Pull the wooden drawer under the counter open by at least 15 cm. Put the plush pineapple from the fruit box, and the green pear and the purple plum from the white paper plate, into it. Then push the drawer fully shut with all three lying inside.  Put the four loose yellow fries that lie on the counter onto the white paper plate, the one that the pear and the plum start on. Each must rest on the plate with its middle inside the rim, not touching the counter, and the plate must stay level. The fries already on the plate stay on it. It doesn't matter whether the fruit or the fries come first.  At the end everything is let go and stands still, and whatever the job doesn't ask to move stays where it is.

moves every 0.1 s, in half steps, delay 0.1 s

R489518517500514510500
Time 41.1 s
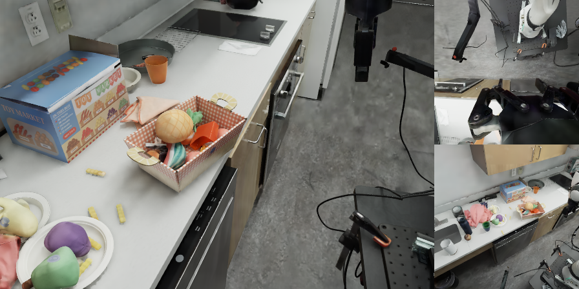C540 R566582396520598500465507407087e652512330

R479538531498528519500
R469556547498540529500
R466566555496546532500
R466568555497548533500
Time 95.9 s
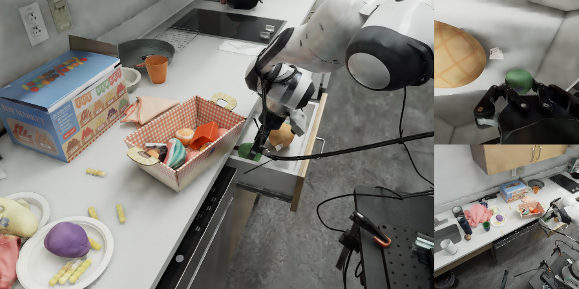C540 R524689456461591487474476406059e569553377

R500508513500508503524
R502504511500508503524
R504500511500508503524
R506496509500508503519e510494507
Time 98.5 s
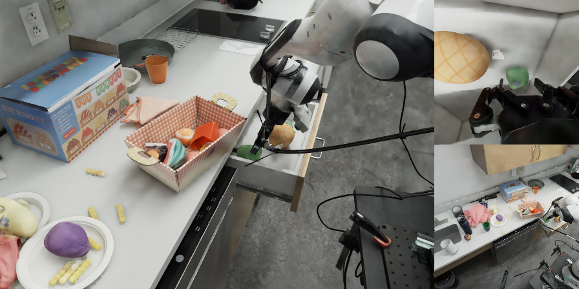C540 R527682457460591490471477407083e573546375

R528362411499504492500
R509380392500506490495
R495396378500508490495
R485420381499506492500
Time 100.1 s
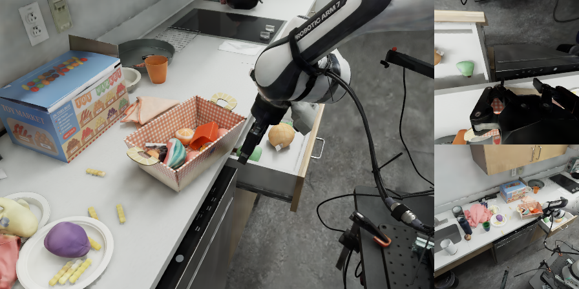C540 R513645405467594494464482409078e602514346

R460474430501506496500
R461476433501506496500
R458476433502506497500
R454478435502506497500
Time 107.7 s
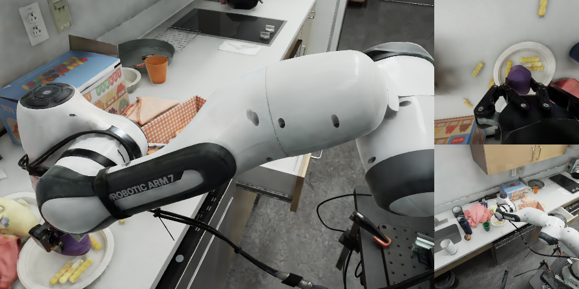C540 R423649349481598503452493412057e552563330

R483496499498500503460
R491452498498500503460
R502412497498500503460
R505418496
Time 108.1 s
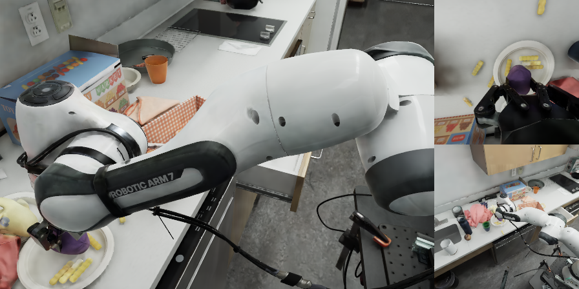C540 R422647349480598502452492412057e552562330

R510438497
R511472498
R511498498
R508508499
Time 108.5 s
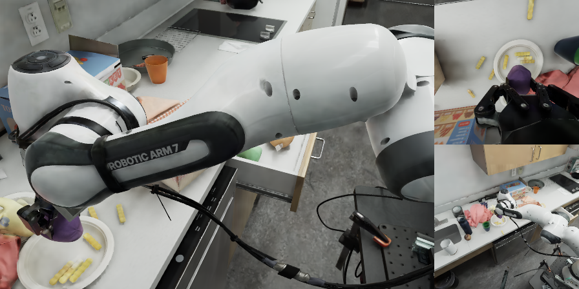C540 R422637348479598501452490413057e554557330

R506506499
hold
R498494503
R496494505
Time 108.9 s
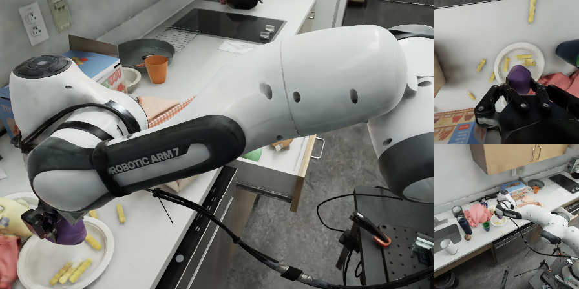C540 R423639348480598501452491413057e554557330

R496494502
R496496502
hold
hold
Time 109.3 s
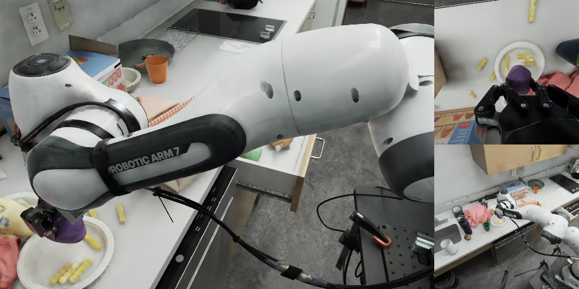C540 R423638348480598502452492413057e554557330

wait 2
R525490504
R553482510
R578474514497498500490
R598468514
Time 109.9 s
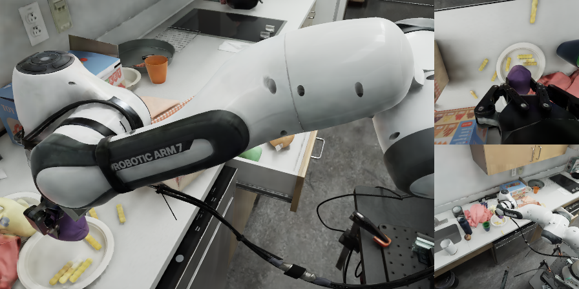C540 R425637349480598502452492413057e556553329

R609466515496496499490
R613468513497494500490
R616470516497494500490
R616472516
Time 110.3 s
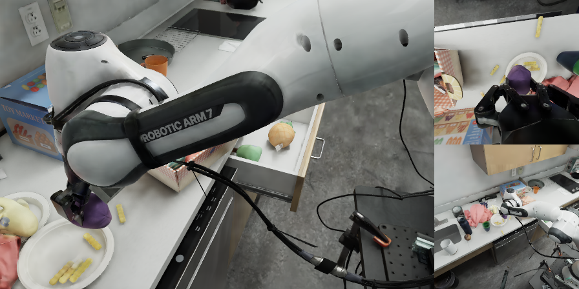C540 R437632353480598501453492412056e564540329

R614474516497496500490
R611474519
R607472521496496502490
R603472523496496502490
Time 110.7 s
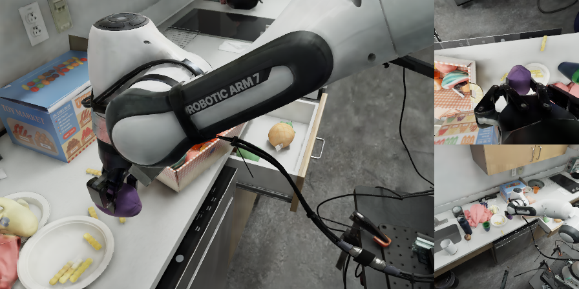C540 R452628356482598500454492412056e575529330

R602470525498496503490
R601470526498496503490
R596470525498496503490
R595470527496494505490
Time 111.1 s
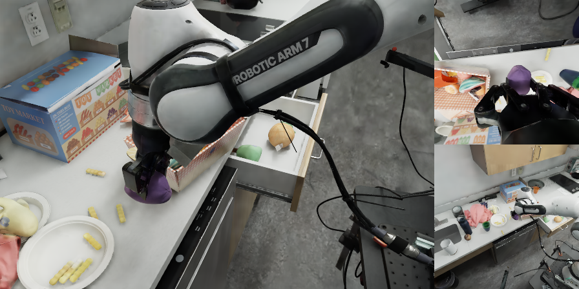C540 R466624361483599499455491411056e586521333

R593470530496494505490
R589470532498496506490
R589470535498496506490
R588472537498496506490
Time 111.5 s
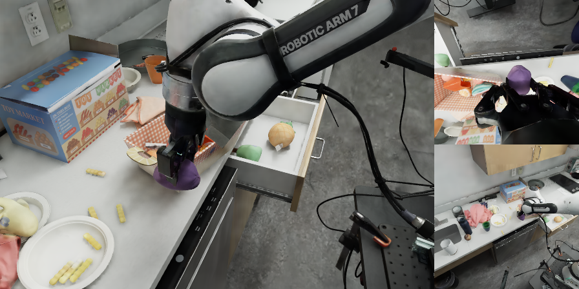C540 R480621367484599498457491410056e597515337

R585472537498496506490
R581478542498498506490
R582482547498498506490
R580486550498498506490
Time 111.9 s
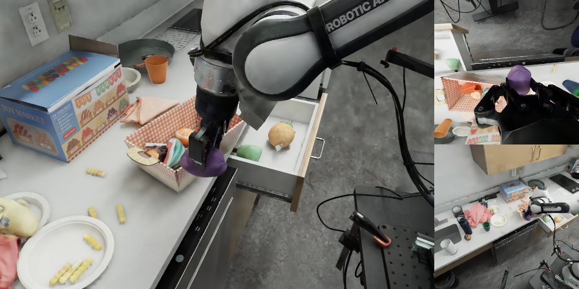C540 R492618373485599497458491410056e609511341

R578494556498498506490
R575500560498498506490
R571504562498498506490
R566512565498498506490
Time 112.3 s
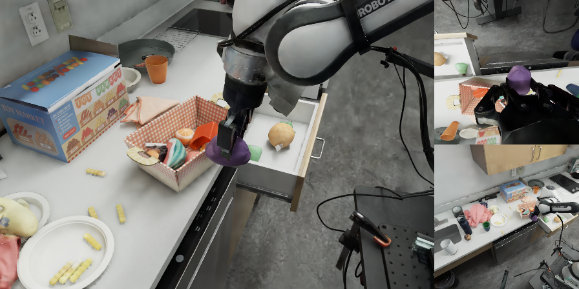C540 R505618381486599495459490409056e619510346

R561518569500498507490
R555522570500498507490
R550530573501498506490
R546534575501498506490
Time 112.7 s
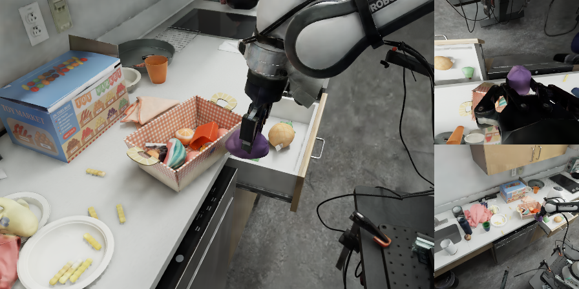C540 R515622390486599493460488409056e624510348

R542536574502500507490
R538542576502500507490
R534548578
R530552580
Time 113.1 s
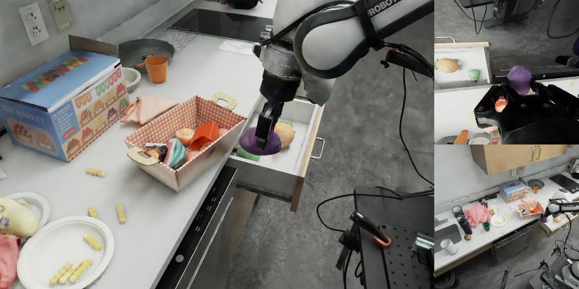C540 R524628399485599493462488408056e625510350

R524558584502502504490
R522562587
R519564590
R519568595507502500490
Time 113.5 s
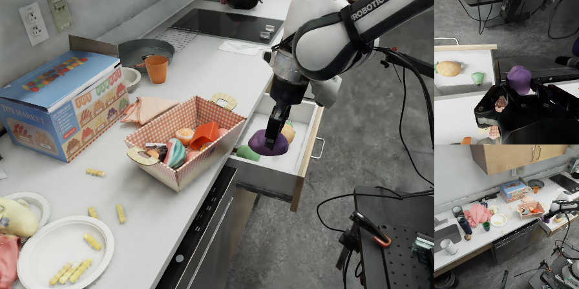C540 R530636407484598490462485409056e620510350

R518568599507500500490
R515566602508500499490
R515568606510500497490
R513570605510500497490e386544521
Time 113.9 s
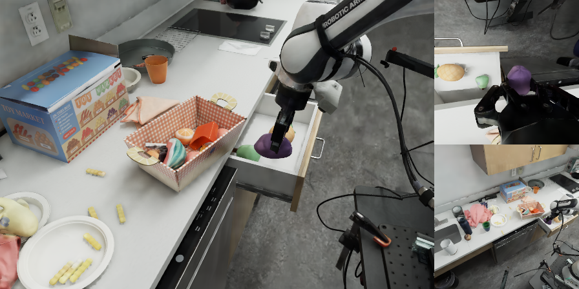C540 R535645415483598489463483409056e608513349

R511570601507500498490e394548530
R512572600507502498490
R512574600
R512574597506500499490
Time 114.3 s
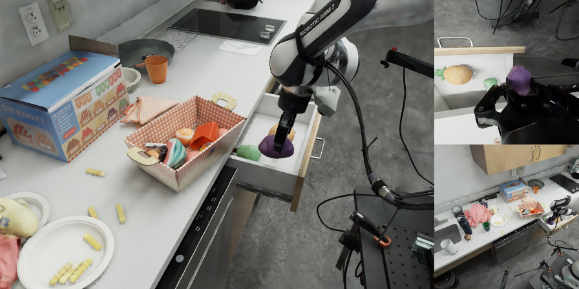C540 R539655426485598490463485408056e595518352

R510574596
R512576597
R511576594
R511582588
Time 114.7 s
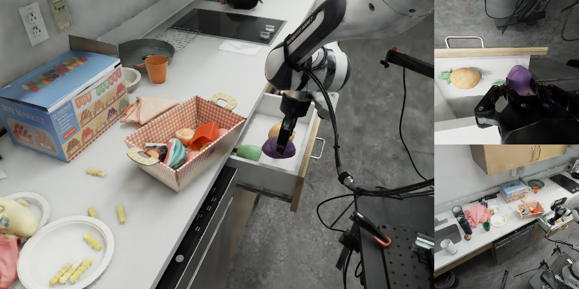C540 R543665436486599491464486408056e586524358

R507586583502500501490
R503584575
R497566560
R491562546
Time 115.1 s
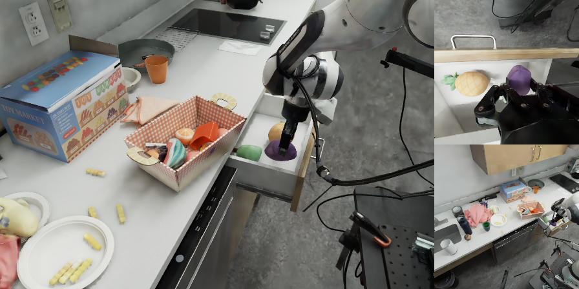C540 R547675444487599491464487408056e579532365

R486554535
R484552528
R487546528
R488542529
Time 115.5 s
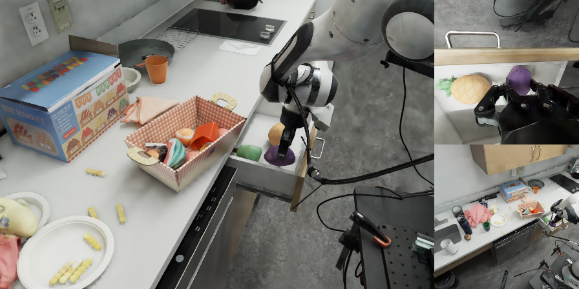C540 R547682446487599490464486408056e576538369

R490536530504502505490
R490532530504502505490
R490532530504502505490
R490532530505502504490
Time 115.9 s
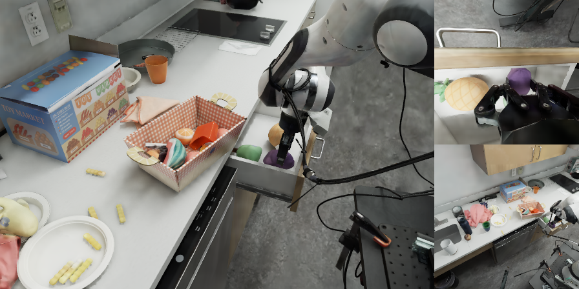C540 R547686446487599489465485408056e574540370

R491530528505502504490
R489524527505502504527
R489520527506504505527
R489514527506504505527
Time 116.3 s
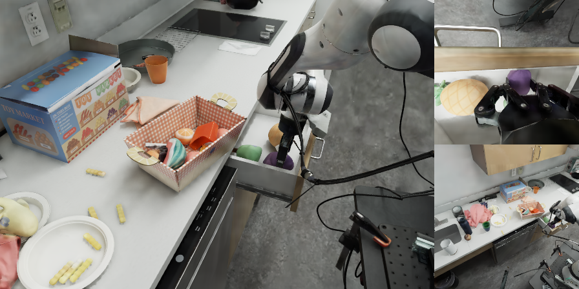C540 R547689446487599488465485408059e574542372

R491512528506504505522
R492510527506502505513
R492512527506502505505
R496510522
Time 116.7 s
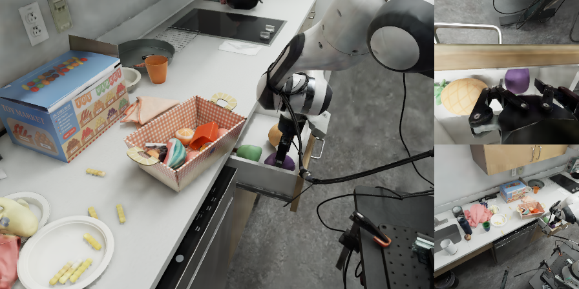C540 R546689447486599490465485408084e573543372

R496510515
R498506509
R498502503
hold
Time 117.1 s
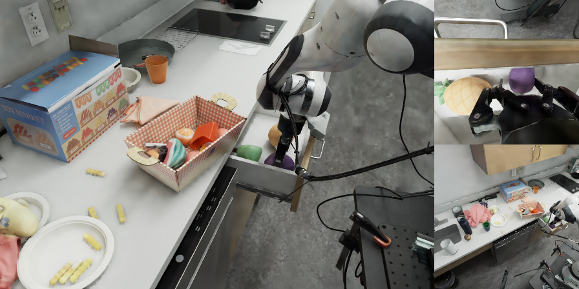C540 R546691449485598491464486408083e573544373

R498498499
R500496497
R500498497
R500498497
R500498497
R500498497
R500498497
R500498497
R500498497
R500498497
R501498498
R501498498
R501498498
R501498498
R501498498
R501456498
R501414498
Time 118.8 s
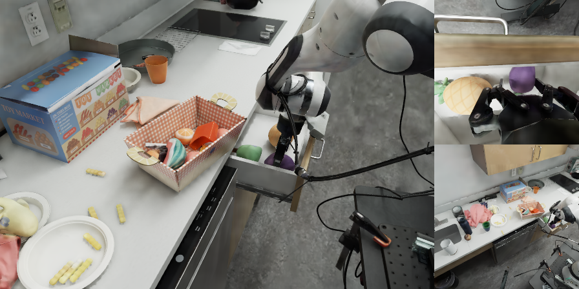C540 R546691450485599492464487407083e573544373

R504376495500502497500
R509352484499502494500
R520346470499504492500
R530350457498504489500
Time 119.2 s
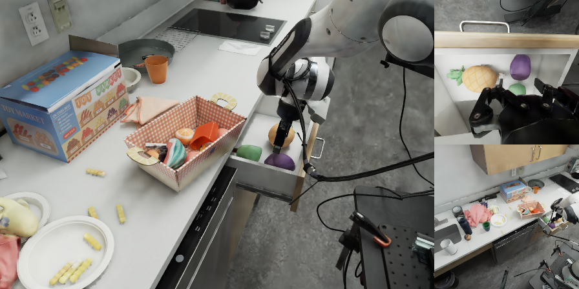C540 R545675453486599495465491407083e577536368

R550386438498504489460
R566422422498504489460
R572452419498504489460
R579474419500504490460
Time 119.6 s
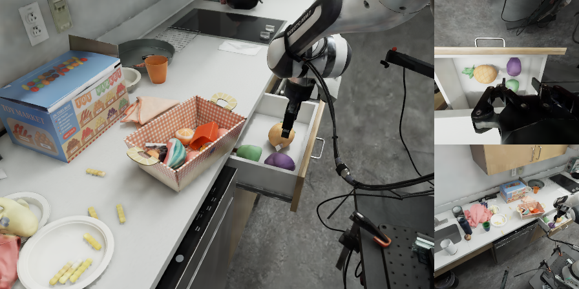C540 R550659447491600497465494407068e586525359

R579486422502504491460e596444470
R575492424503504492460
R575498424504504495460
R572502424504504495464
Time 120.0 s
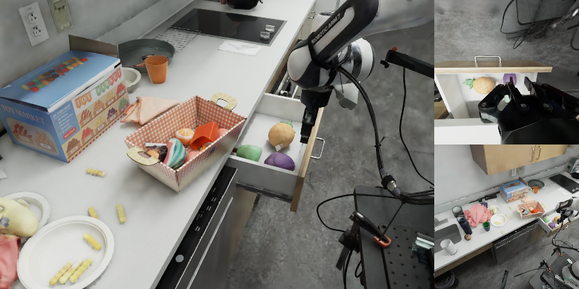C540 R561657438498600498464498407031e596518354

R564506428502504497472
R545532444503504502481
R527558461502504507491
R519570479504504508500
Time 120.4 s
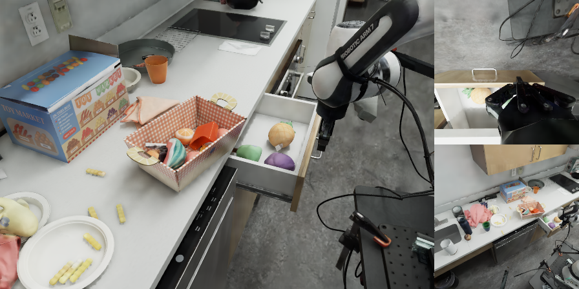C540 R570660428499600499463499407000e604514353

R504584501505502506500
R495592519506500505500
R494584528505498504500
R486560535505498504500
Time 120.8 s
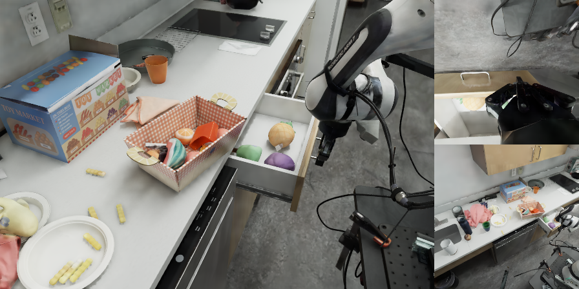C540 R569671424491600501462497408000e598517355

R478538539
R471520538504498505500
R465510536504500508500
R451510541505500514500
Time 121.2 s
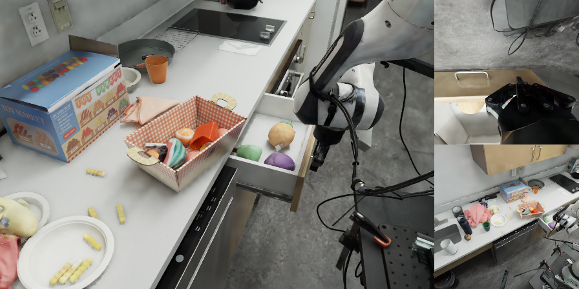C540 R566676426489599502463498407000e591521359

R438514546505498516500
R414514553507498520500
R396516561507498523500
R392516563509498524500
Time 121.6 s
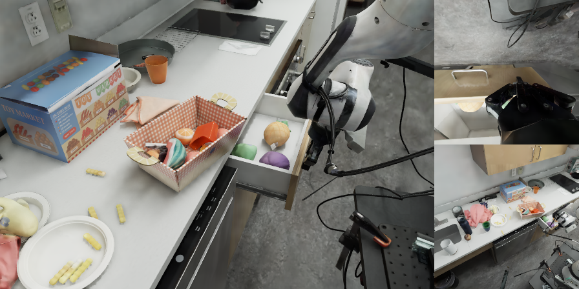C540 R559677429481598503463496407000e590523362

R386518564509498524500
R386520564508498526500
R393522562507496523500e472548554
R393522562506496525500e473550555
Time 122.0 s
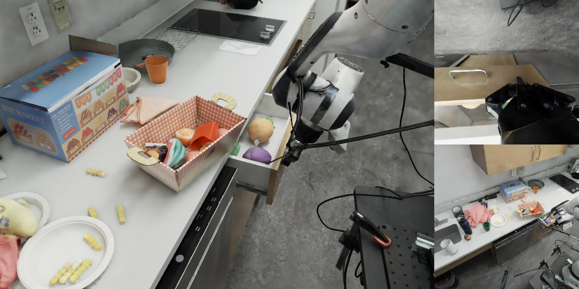C540 R546678434469595507464495407000e587527366

R392522563506498525500
R394522563506498525500
R388522561507498528500
R387522560505496529500
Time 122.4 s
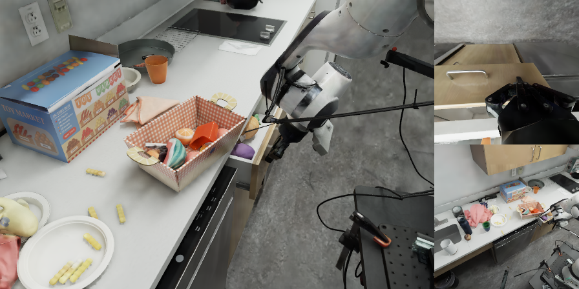C540 R533680440460591510465495407000e584532371

R391520558504496528500
R414518547503496522500
R422516544503496520500
R431514538501498518500
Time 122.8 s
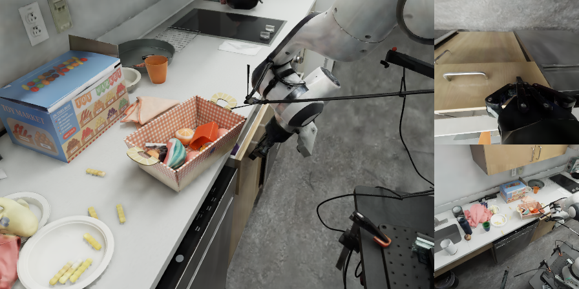C540 R522681445451586512466494406000e581537375

R436514534502498517500
R440512532502498517500
R447512530501496516500
R451510528501496516500
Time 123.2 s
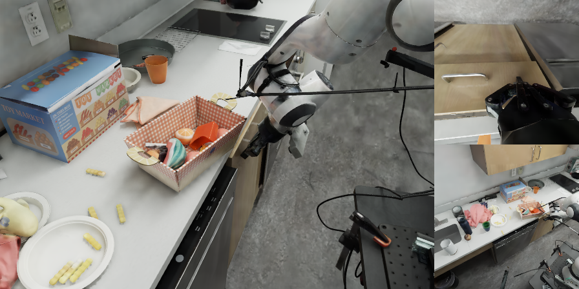C540 R516682448447583513467493406000e579540377

R455508526500498513500
R456508525500498513500
R456508525500498513500
R457506523500496513500
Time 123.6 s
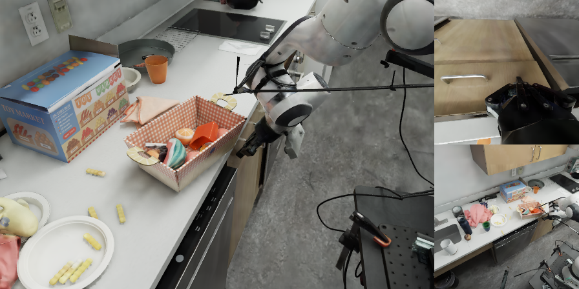C540 R513683449444582513467493406000e578542378

R464506521502496511500
R468506519500498510500
R475506516501498508500
R475504516500498507500
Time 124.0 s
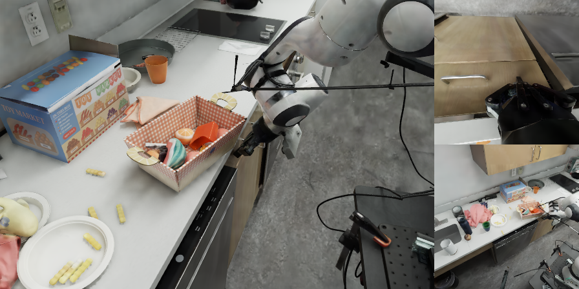C540 R511683450443581514467493406000e578543378

R475504516500498507500
R475504516500498507500
R475502516500498507500
R475500513500498507500
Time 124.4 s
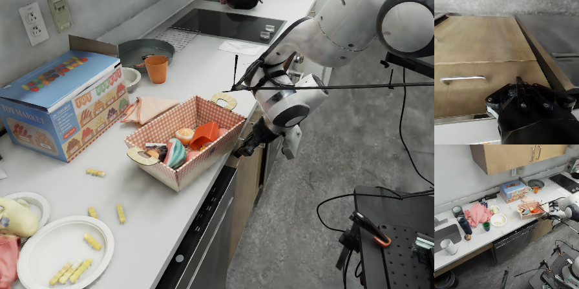C540 R511684450443581514467493406000e578544379

R475498513500498507500
R473496512500498507500
R474494511501498506500
R474494511501498506500
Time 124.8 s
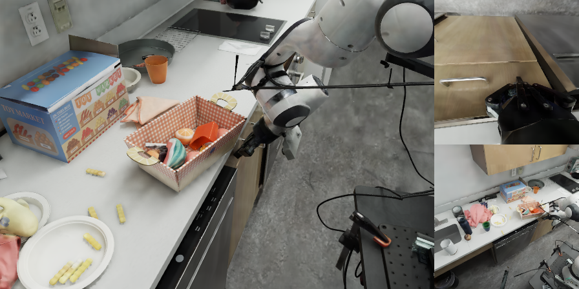C540 R511685450442580513467492406000e578544380

R473494509501498506500
R473494509501498506500
R497480500501498506500
R523468490501498506500
R545458481501498506500
R561448459
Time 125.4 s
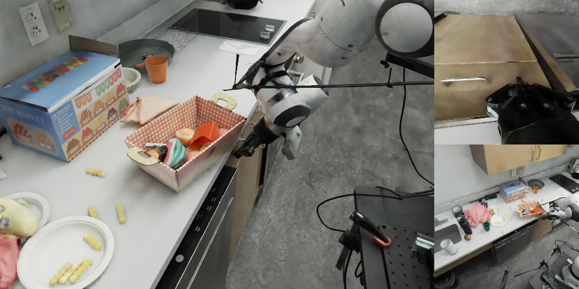C540 R512684451441580513468492406000e578543380

R578442434498500499500
R584444416
R582446399494502491500
R579448389494502488500
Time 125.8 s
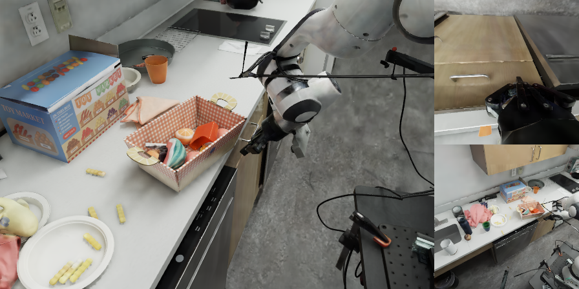C540 R517679447440579514468492405000e583537377

R575452388495502484500
R560454382496504482525
R544456380495506481525
R532458381495506481523
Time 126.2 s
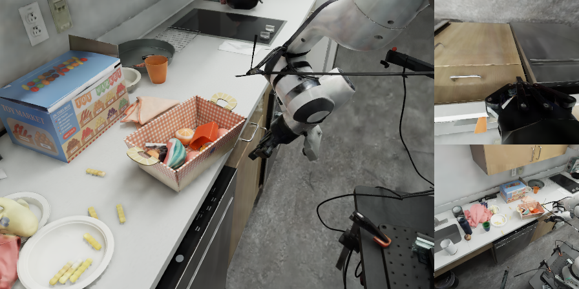C540 R522673435443581512468493405005e587529370

R520460385495506481515
R515462388496506482506
R513464397496506482500
R509466402495506484500
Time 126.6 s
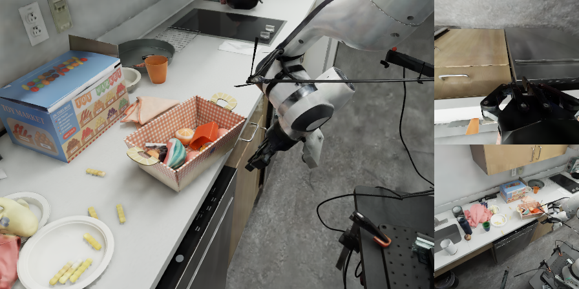C540 R518668420448585512467493406024e589524362

R505468404496506485500
R505470411496506485500
R502470411499506484500
R498470413499506484500
